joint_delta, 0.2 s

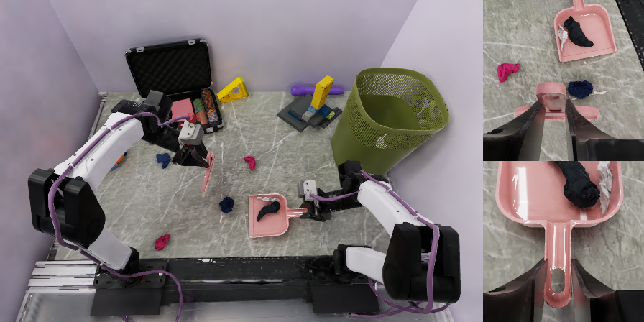R joints -3 70 32 -52 -51 -92, 168 -205 64, 5 78 -63, 100 -3 3, 26. L joints -17 94 81 -66 64 80, 266 82 218, -18 -89 -43, -97 22 -5, 22. Camera -124 7 858, 52 -3 -86, -2 -100 2

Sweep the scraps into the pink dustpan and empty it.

R511498483538494518474 L487540474489517556478
